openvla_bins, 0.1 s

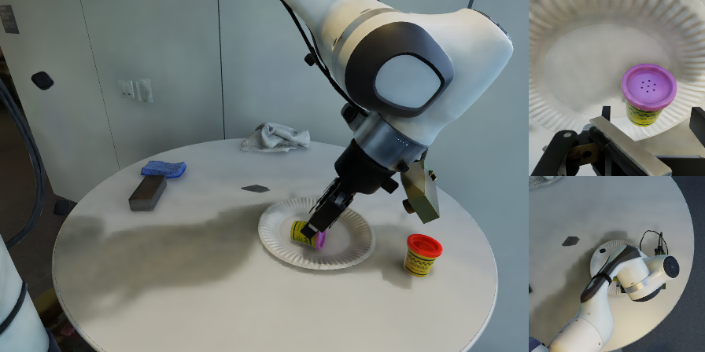R 90 82 489, -43 69 58, -47 37 -80, 75. Camera 339, 2 -90 -43

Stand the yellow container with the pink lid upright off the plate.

127 130 130 128 128 128 216
